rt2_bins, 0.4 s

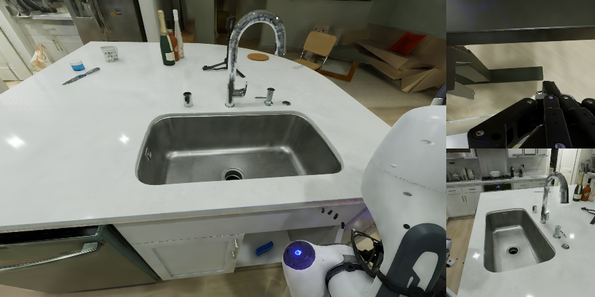R 226 218 547, -52 2 -85, 5 100 0, 0. Camera 445 428 1277, 49 -53 -69, -71 -70 3

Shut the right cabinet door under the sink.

0 167 131 128 126 97 108 255
